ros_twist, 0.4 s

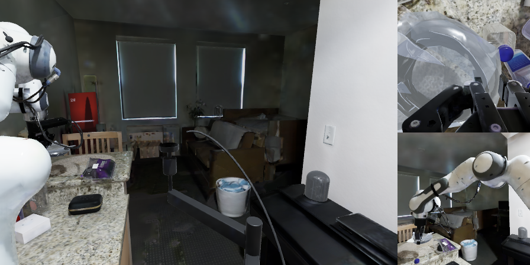R 712 156 272, 11 4 -99, -81 58 -7, 23. Camera -394 -277 564, 94 -29 -20, -30 -95 0

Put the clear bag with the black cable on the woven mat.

twist: {linear: {x: 0.113, y: 0.036, z: -0.163}, angular: {x: -0.02, y: -0.02, z: 0.22}}
gripper: {position: 0.000}
